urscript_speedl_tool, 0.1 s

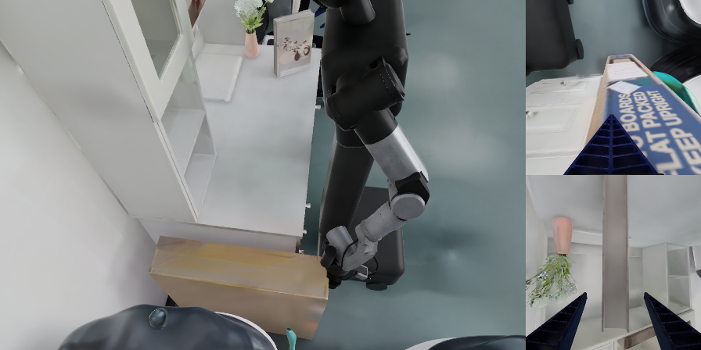R 199 858 1378, -84 42 -33, 37 0 -93, 75. L 191 1275 423, -1 100 0, -21 0 -98, 0. Camera 1069, -3 82 57, 100 4 0

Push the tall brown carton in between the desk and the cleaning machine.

speedl(in_tool([0.000, 0.000, 0.000, 0.00, 0.00, 0.00]), a=5) # right
rq_move(68) # right
speedl(in_tool([-0.023, -0.001, 0.001, -0.01, -0.02, 0.00]), a=5) # left
rq_move(255) # left
